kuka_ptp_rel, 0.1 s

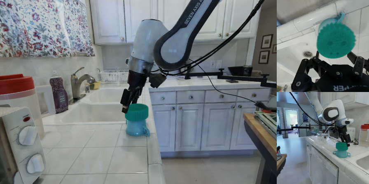R joints 20 25 -11 -121 1 164 11, 647 94 94, 30 -2 -95, 4 100 -1, 88. Camera 425 588 305, 33 -91 -25, -94 -33 -4

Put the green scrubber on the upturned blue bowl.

GRIP(87.8)
